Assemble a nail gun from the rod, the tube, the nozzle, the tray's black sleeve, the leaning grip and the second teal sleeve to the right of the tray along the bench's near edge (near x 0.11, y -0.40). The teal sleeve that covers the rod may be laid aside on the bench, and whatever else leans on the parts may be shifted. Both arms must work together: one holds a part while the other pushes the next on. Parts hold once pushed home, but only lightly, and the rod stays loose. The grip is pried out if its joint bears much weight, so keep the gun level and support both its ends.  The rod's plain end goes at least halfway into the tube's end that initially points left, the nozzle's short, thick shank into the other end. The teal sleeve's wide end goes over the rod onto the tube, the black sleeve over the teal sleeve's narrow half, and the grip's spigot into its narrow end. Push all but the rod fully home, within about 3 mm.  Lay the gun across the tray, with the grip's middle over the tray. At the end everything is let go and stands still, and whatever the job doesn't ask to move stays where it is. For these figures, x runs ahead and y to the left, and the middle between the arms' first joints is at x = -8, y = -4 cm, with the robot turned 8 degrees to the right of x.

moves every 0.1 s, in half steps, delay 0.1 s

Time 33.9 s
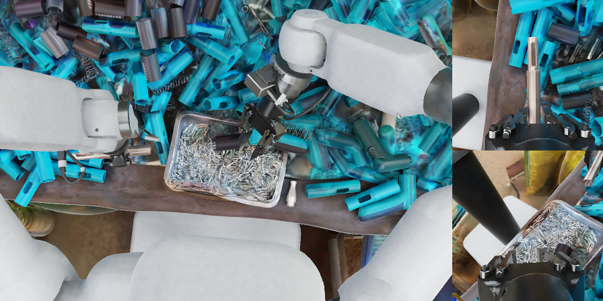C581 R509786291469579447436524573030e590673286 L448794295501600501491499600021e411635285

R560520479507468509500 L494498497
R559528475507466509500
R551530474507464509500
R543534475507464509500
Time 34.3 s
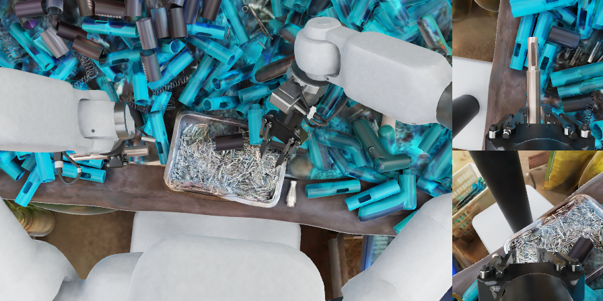C581 R521790287477581446419515557030e594675283 L446794294501600501491499600021e410635285

R539536475507466509500
R522522483503482506500
R518518484501484506500
R522522485505476507500
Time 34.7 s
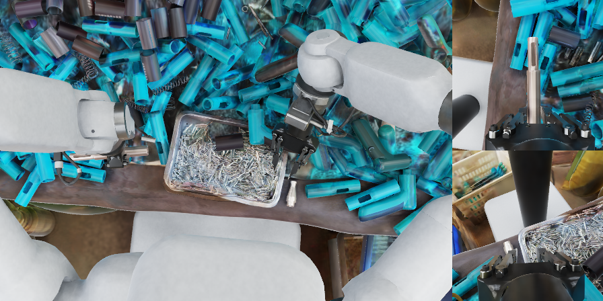C581 R528796283484582445408508540030e596678282 L446794294501600501491499600021e410635285

R522522483505478505500e517530490
R511512489500490504500e517526490
R507510491500492504500
R511512495502488504500
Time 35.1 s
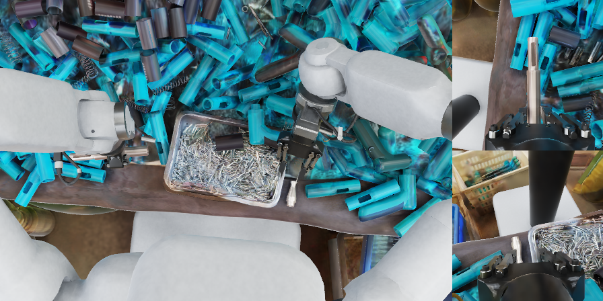C581 R532800281487583446404504528030e598681281 L446794294501600501491499600021e410635285

R509510491502488504500
R507510491502492502500
R505508493500492502500e511520493
R505508493500492502500e513522490
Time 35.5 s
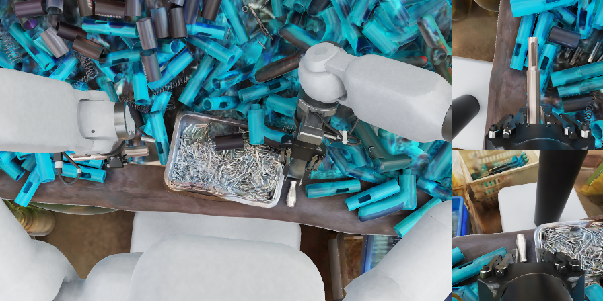C581 R534802280490584446402502521030e599683280 L446794294501600501491499600021e410635285

R505508495502494504500
R507506495502494504500
R503504496
hold
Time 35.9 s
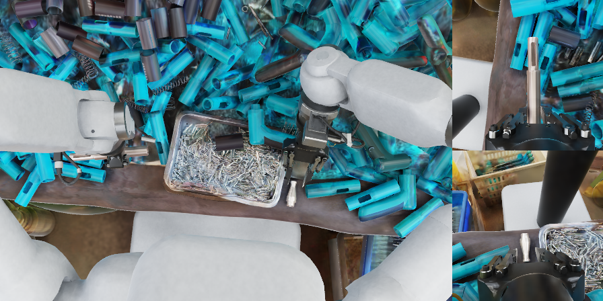C581 R536803279491584447401500516030e601686278 L446794294501600501491499600021e410635285

hold
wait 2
R499518488
R498530480
R497530476
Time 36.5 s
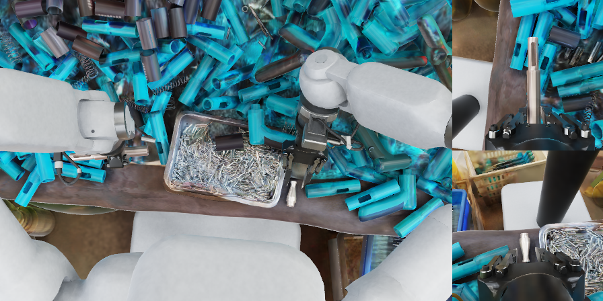C581 R535806278491585447401499516030e601687278 L446794294501600501491499600021e410635285

R498518486
R499516488
R499516488e503524496
R500516486e505526495
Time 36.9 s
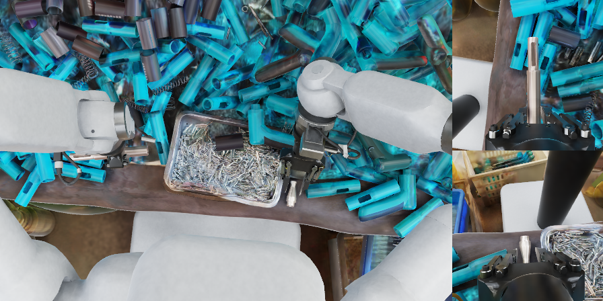C581 R535810275491584447401499516030e601690278 L446794294501600501491499600021e410635285

R499512490
R499510494
R500508496
R500508496
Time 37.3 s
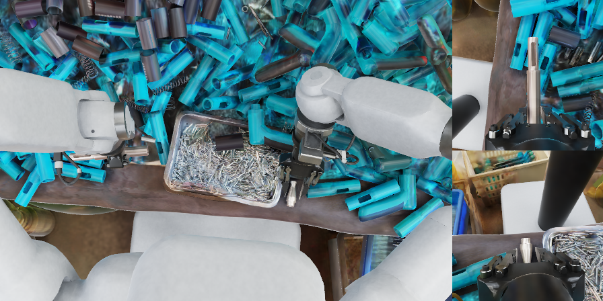C581 R535812273491584447401499516030e602693278 L446794294501600501491499600021e410635285

R499510494
R499510494
R498506496498500498470
R498502498498500500470
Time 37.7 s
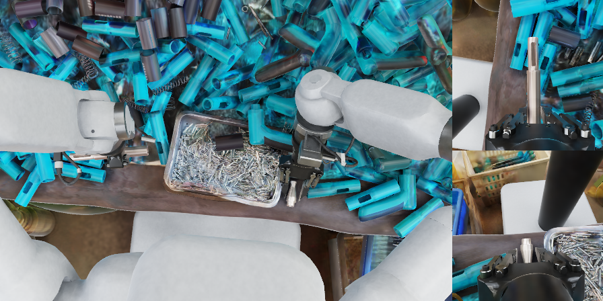C581 R534814272491584447401500516025e602694278 L446794294501600501491499600021e410635285

R502500500500500500481e503508496
R502500500500500500481e505508493
R500500500500500500481
hold
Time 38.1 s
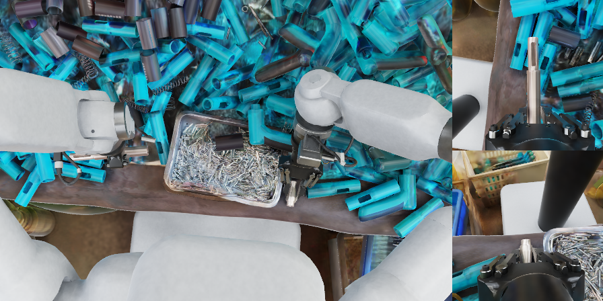C581 R534814272491584446401499516020e602695277 L446794294501600501491499600021e410635285

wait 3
R498472502
R497444504500504498490
R479440525499518494490
R464448539495530491490
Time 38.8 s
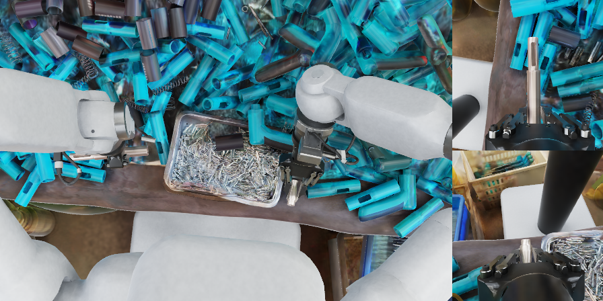C581 R533807273490584446402501520020e603691277 L446794294501600501491499600021e410635285

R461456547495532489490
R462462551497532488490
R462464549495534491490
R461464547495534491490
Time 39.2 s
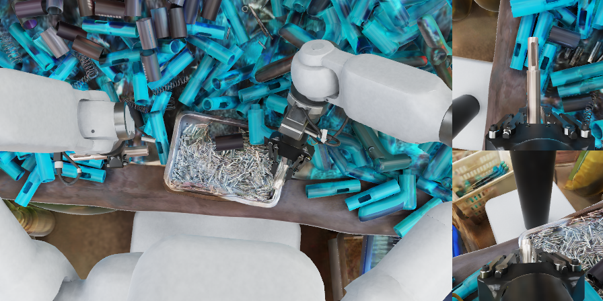C581 R525798281483582445410510543020e599687280 L446794294501600501491499600021e410635285

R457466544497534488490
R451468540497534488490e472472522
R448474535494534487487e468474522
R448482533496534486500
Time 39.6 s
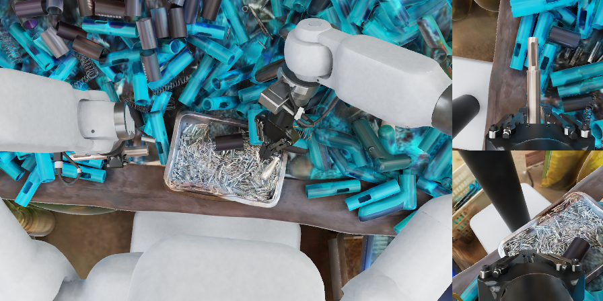C581 R515791289476581447426520564000e595683283 L446794294501600501491499600021e410635285

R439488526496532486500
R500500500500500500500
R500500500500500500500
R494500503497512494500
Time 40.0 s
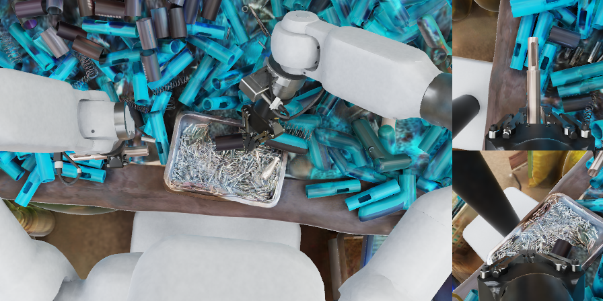C581 R509790292474582449436525573000e591681286 L446794294501600501491499600021e410635285

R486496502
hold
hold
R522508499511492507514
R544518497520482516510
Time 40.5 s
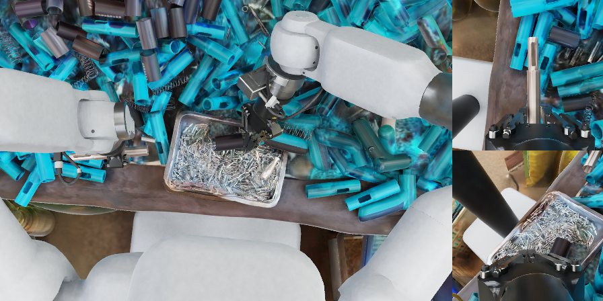C581 R509790293473583450437524574001e592681285 L446794294501600501491499600021e410635285

R551520490520482516518
R539516489516484512511
R531510490513486510507
R517506494507494505500
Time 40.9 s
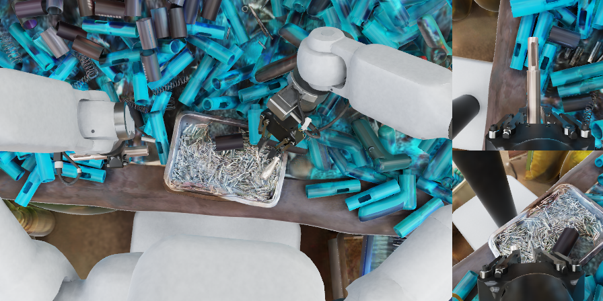C581 R518794292470586458427508568019e601681278 L446794294501600501491499600021e410635285

R513506494504496503511
R516508496507492505511
R518508496507494505507
R514506496507496505500
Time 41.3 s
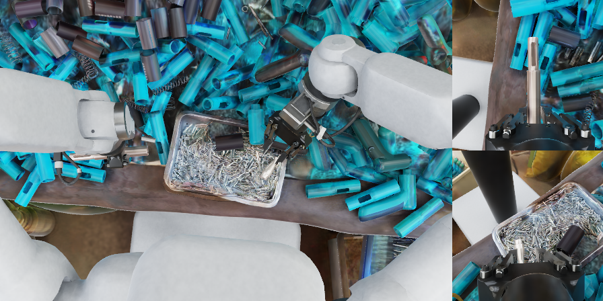C581 R521795291469587461424501565029e605682274 L446794294501600501491499600021e410635285

R511504495504496503500
R512504497504494503500
R510504499504494503500
R512504497504496503500
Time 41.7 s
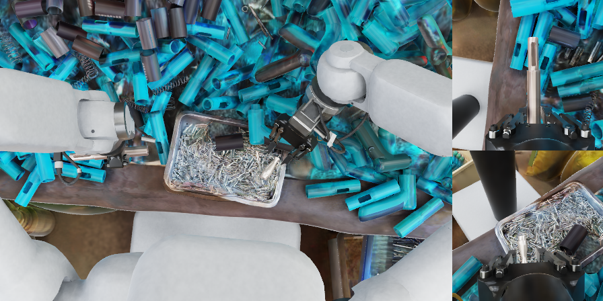C581 R524796291468587464422497562029e607682271 L446794294501600501491499600021e410635285

R508504497e510510487
R504502498
hold
hold
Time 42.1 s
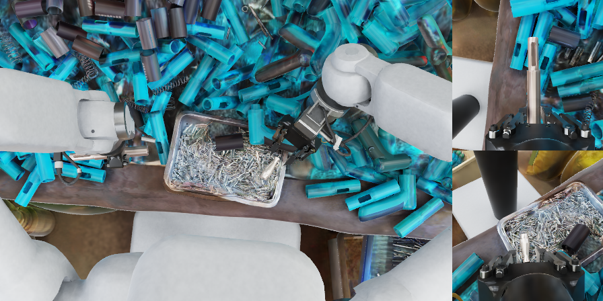C581 R525797291467588465421494561029e609683269 L446794294501600501491499600021e410635285

hold
R498504496
R495508495
R493510495
R495510495
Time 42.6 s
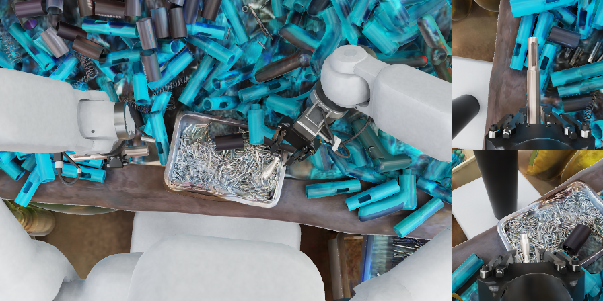C581 R524798290467588465421495561029e609684269 L446794294501600501491499600021e410635285

R495512495498498500500
R495512495
R496512497
R496512497
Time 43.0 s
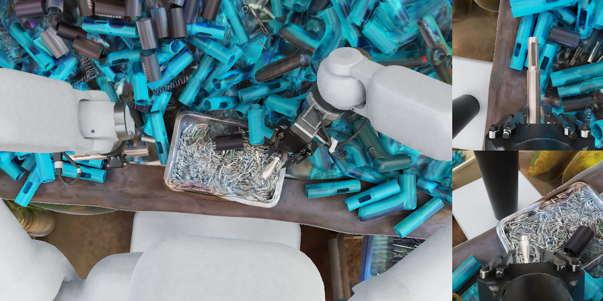C581 R523800289467587464420495560029e608685271 L446794294501600501491499600021e410635285

R495512495
R497510494500498500500
R497510494
R495510495
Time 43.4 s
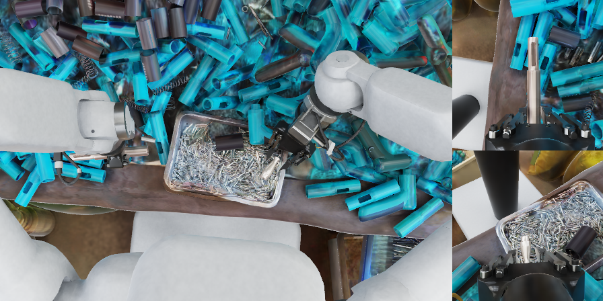C581 R523802289467587464420495560029e608686271 L446794294501600501491499600021e410635285

R495512495
R495512495
R495512495
R496512497
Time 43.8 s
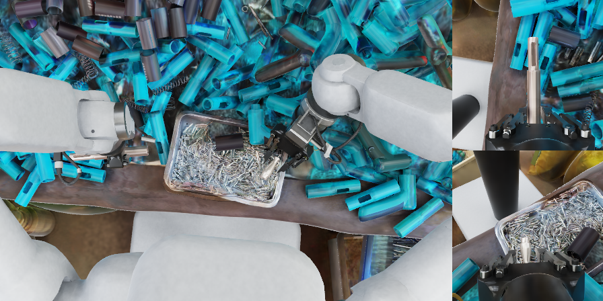C581 R522804288467587464420495559029e607687272 L446794294501600501491499600021e410635285

R496512497
R498512496
R498510496
R498510496
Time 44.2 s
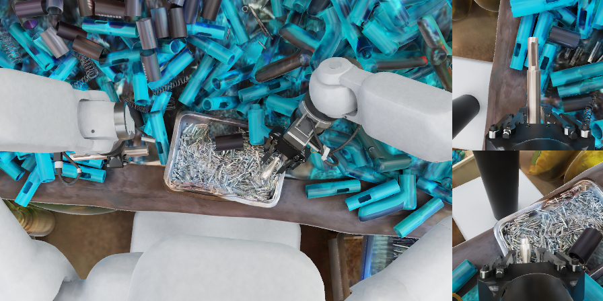C581 R521806287467587464420495559029e606688273 L446794294501600501491499600021e410635285

R496510497
R497510494
R498506496500500500471e502512498
R500504498500500500471
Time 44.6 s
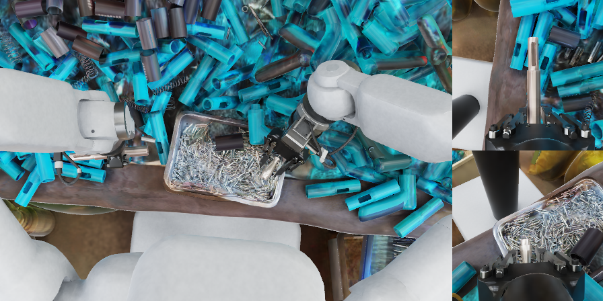C581 R521807286468587464420495559025e606689273 L446794294501600501491499600021e410635285

R498500500500500500481
R498500500500500500481
R500500500500500500481
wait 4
R500472500
R500446500
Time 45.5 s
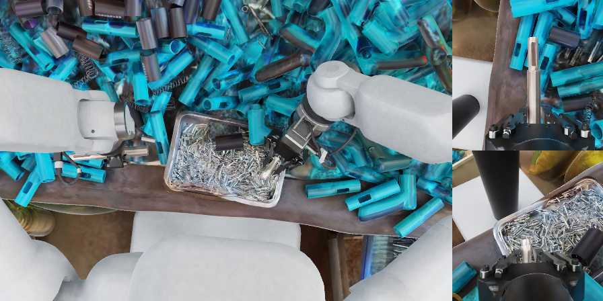C581 R521807286468587463420495559020e607689273 L446794294501600501491499600021e410635285

R485434508500504498490
R475440507498510496490
R453464510495518491490e481496523
R437486512490526485490
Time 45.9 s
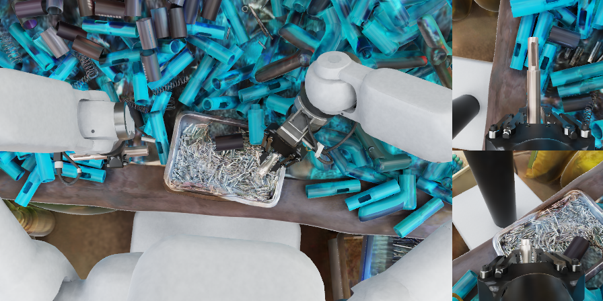C581 R517796287468588464424499565020e606685272 L446794294501600501491499600021e410635285

R429494509488528485490
R433496514490528483490
R431496516490528483490
R431494516490528485490e451518542
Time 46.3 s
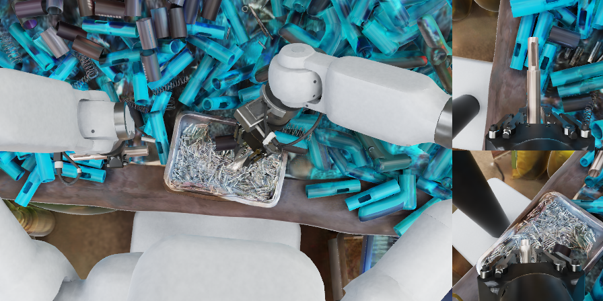C581 R503794289471588463440514579020e597686282 L446794294501600501491499600021e410635285

R433496516490530485490e450520538
R431496514490530483490
R430496517490528483490
R430494517490530485490
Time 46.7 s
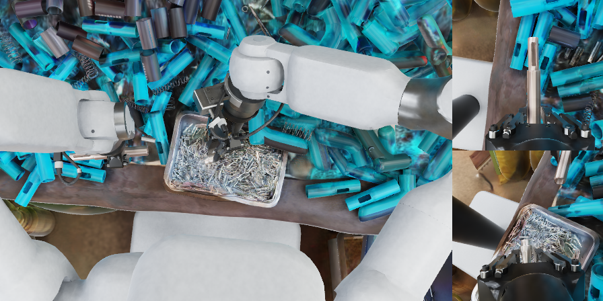C581 R489793291474589462461527588020e585689291 L446794294501600501491499600021e410635285

R433496516490530485490
R439496515492526487490e422460534
R457498513495516491490e431440527
R478500519499512488490
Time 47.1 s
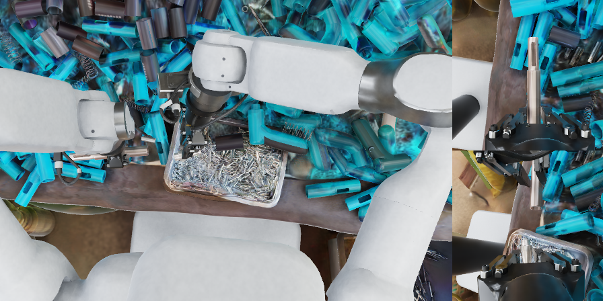C581 R475792293475588460482537591020e572687297 L446794294501600501491499600021e410635285

R475500513497514490490
R475498511499510492490
R481500512499510494490
R487500510500508496490
